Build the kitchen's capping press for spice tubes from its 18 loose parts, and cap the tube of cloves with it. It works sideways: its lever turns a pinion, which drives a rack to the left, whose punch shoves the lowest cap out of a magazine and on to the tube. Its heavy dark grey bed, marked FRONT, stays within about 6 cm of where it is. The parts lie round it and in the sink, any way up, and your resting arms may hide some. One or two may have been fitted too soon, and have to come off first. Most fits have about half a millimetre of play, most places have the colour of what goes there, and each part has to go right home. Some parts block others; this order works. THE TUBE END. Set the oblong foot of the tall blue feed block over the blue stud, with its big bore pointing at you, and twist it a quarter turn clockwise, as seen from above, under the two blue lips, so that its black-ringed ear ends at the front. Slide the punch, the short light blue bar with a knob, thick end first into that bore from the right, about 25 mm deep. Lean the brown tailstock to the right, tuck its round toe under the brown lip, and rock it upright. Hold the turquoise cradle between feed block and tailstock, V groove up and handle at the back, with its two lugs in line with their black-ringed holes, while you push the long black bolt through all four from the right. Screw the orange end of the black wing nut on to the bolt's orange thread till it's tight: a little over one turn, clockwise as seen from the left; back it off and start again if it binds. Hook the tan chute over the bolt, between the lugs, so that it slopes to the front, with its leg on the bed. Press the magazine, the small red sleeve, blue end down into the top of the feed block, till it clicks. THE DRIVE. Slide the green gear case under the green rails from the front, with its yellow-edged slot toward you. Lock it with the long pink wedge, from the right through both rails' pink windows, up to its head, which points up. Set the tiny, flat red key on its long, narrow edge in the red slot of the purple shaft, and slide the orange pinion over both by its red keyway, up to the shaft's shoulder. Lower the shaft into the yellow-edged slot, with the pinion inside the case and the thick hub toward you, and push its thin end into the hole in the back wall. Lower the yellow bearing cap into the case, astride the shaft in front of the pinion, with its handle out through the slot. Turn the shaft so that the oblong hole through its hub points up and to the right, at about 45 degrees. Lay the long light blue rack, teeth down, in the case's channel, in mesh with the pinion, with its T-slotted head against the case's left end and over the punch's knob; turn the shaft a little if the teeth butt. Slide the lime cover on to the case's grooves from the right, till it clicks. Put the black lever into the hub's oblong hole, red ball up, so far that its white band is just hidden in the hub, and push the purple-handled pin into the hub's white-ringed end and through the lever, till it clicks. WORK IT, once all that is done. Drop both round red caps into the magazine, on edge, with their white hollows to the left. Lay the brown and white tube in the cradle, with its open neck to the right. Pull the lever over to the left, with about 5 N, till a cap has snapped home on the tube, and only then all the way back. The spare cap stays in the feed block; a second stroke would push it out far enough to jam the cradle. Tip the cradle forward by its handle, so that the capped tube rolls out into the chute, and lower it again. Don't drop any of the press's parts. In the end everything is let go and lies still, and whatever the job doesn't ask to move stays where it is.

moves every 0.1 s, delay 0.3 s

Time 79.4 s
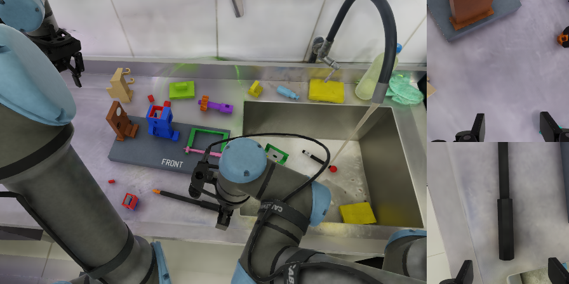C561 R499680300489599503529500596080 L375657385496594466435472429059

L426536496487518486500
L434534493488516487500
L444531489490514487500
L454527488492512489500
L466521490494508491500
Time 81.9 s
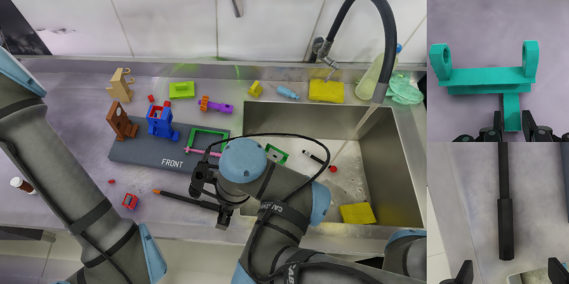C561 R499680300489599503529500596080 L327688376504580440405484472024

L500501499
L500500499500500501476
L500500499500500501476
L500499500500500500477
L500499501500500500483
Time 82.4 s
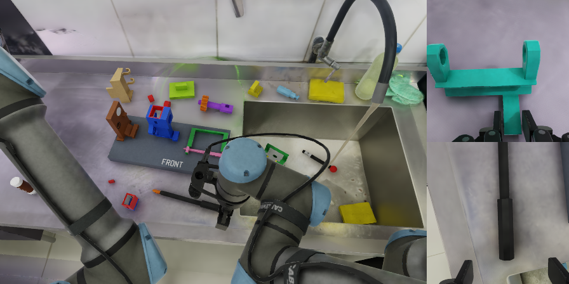C561 R499680300489599503529500596080 L327689376504580440405484472023

L500499501500500500483
L500501500500500500483
hold
hold
hold
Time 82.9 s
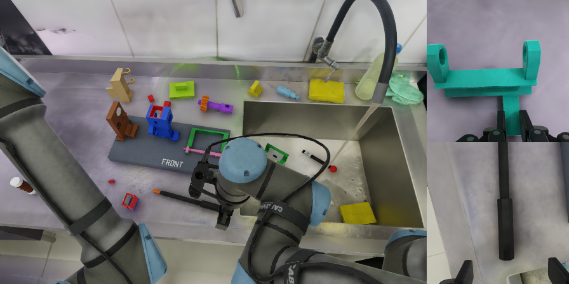C561 R499680300489599503529500596080 L327688376504580440406483472018

hold
L500495500
L500489500
L500484500
L499481501
L499487501
L499492501
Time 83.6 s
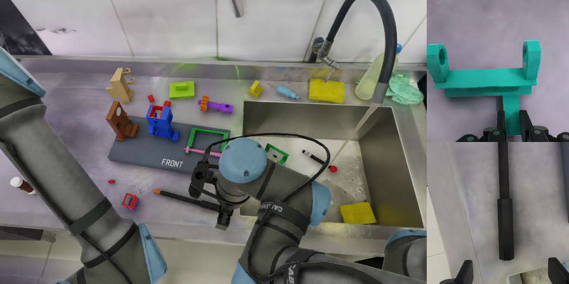C561 R499680300489599503529500596080 L327686375504580440405484472018

L499497501
L499497501
L499498501
hold
hold
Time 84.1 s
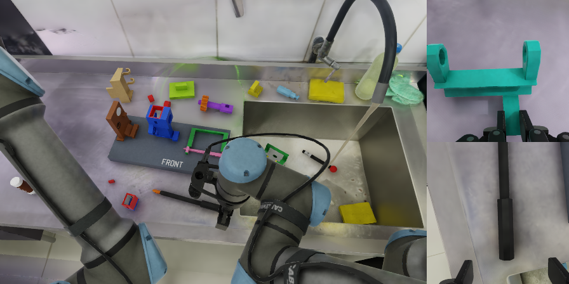C561 R499680300489599503529500596080 L327683375504580440405484472018

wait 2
L501498501
L505493503504500501490
L511486506508500502490
L518479510513501503490
L524473512516502503490
L530467513519503504490
L536461512522504505490
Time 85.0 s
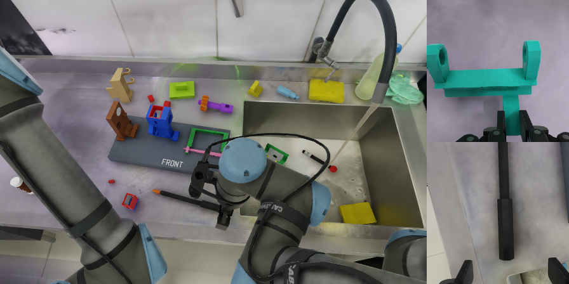C561 R499680300489599503529500596080 L330679377502585447406484470018

L542457511525505505490
L548454507527507505490
L552452504528508506490
L557452499528509507490
L560452494528509507490
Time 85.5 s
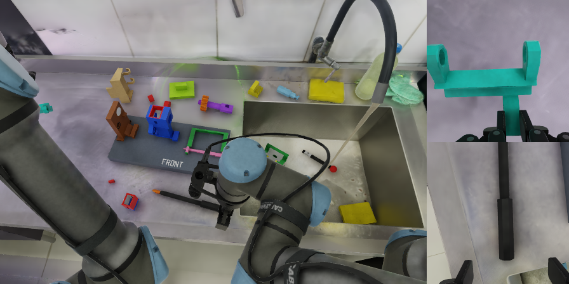C561 R499680300489599503529500596080 L346661382494598480405488471018

L562455488528511506490
L562458484527511506490
L561463480526512507490
L559468478524511507490
L555474476521511507490
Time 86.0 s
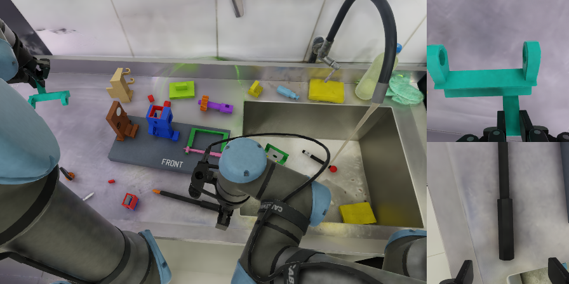C561 R499680300489599503529500596080 L372640379484595526402489481018

L549479478518509506490
L540485480515508505490
L530489484511506504490
L519494489507504502490
L509498495
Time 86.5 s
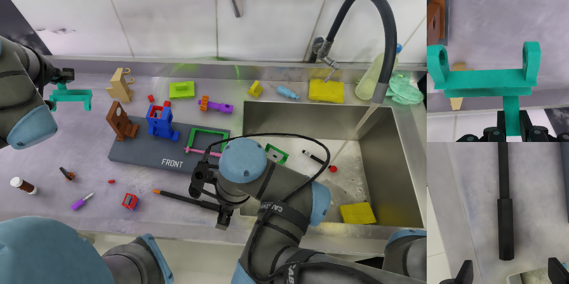C561 R499680300489599503529500596080 L396627369481580557402483492018

L503501499
L500502500
L500502500
L500502500
hold
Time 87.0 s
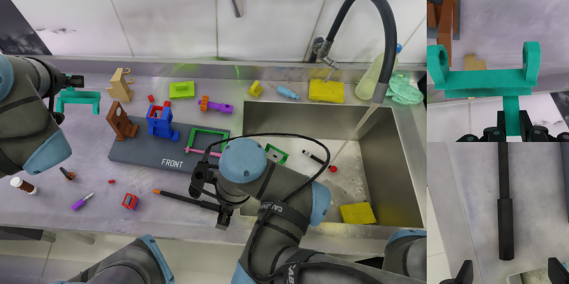C561 R499680300489599503529500596080 L400626367482576563402482494018

hold
L505504502501502499490
L520512505505506495490
L539521508511512491490
L555524506515516488490
L562521500516518488490
L558514494514516489490
L541507493510511493490
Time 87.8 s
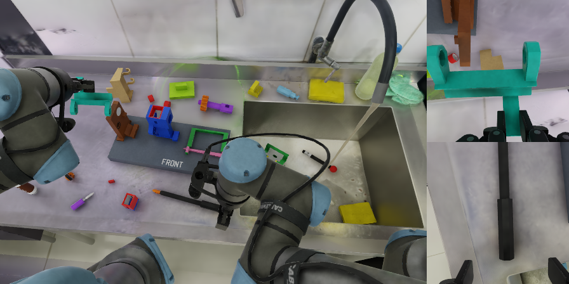C561 R499680300489599503529500596080 L412632369497569572401491504018

L519502496505505497490
L504500499
hold
hold
hold
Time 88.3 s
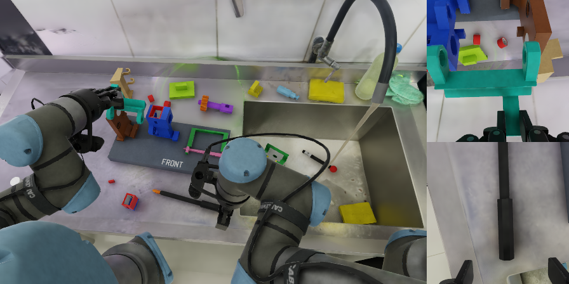C561 R499680300489599503529500596080 L428635367515558580402499519018

hold
L500503501
L500506502
L500508503
L500507503
L500506502
L500505502
L500505501500501499490
L500504502
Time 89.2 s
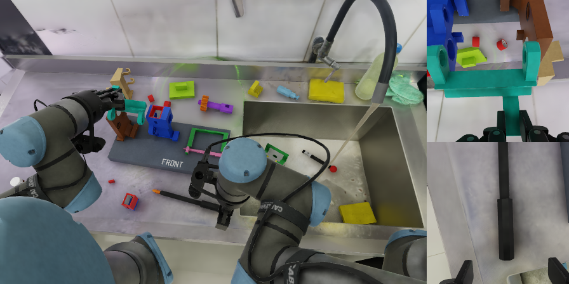C561 R499680300489599503529500596080 L428638368515558580402499519018

L500503501
L500503501
L500502501
L500503500
L500503500
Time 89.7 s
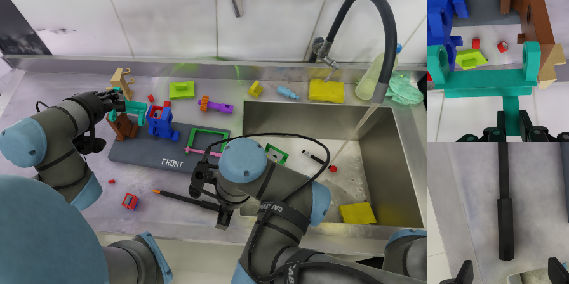C561 R499680300489599503529500596080 L427640368516558580402500520018

L500502500
L500502501
L500502501
L500503501
L500502500
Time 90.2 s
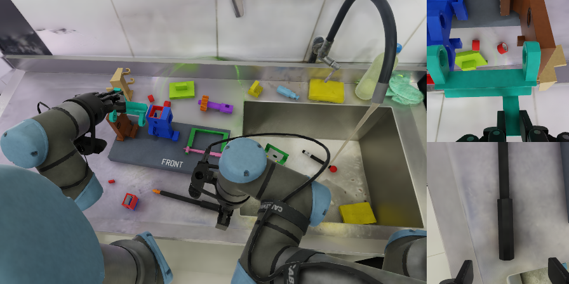C561 R499680300489599503529500596080 L427641368516558580402500520018

L501502500
L501502500
L500502500
L500503500
L500502500
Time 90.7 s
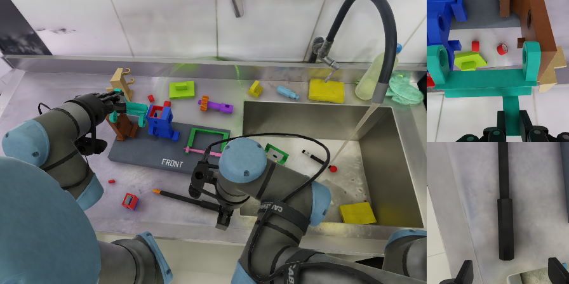C561 R499680300489599503529500596080 L427642369516558580402500520018

L500502501
hold
hold
hold
hold
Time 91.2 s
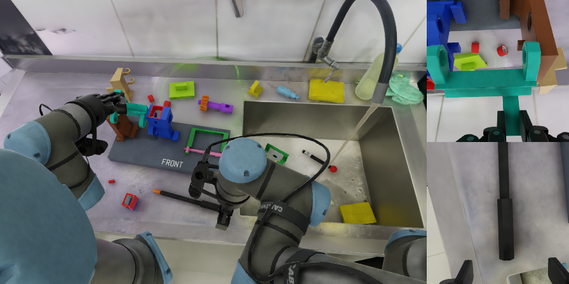C561 R499680300489599503529500596080 L427643369516558580402500520018

L501503501
L501507502
L501511502499499501490
L501511501
L501508501
L500508501
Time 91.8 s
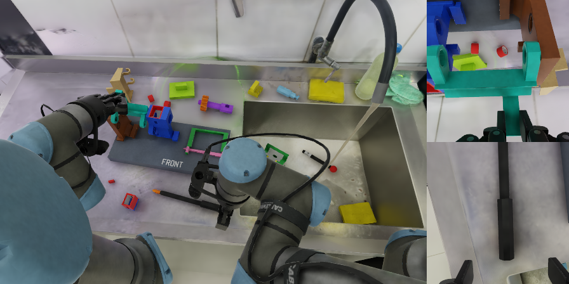C561 R499680300489599503529500596080 L427645369516558580402500520018

L501508501
L500508501
L501505500
L500505500
L500505500
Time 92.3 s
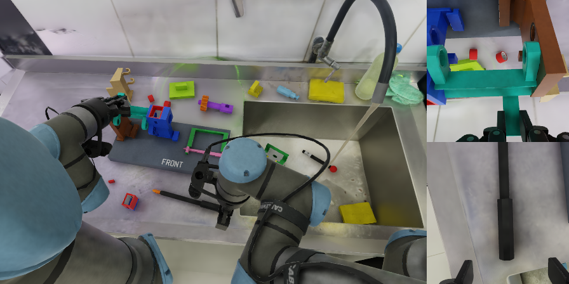C561 R499680300489599503529500596080 L427648370515559580402499519018

L500506500
L501505500
L501505500
L501504500
L500503500
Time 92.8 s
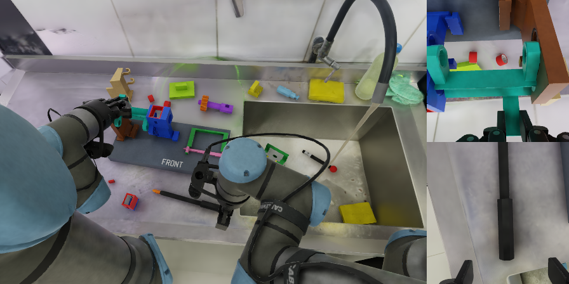C561 R499680300489599503529500596080 L427650370515559580402499519018

L500503500
L500504500
L500504500
L500504499
L500503499
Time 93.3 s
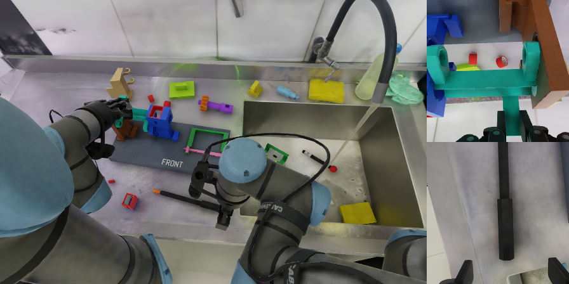C561 R499680300489599503529500596080 L427652370515559580402499519018

L500503499
L500503500
L500504500
L500504500
L500503499
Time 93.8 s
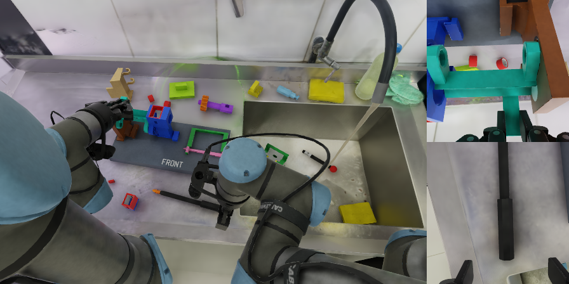C561 R499680300489599503529500596080 L428653370515559580402499519018

L500503499
L500502499
hold
hold
hold
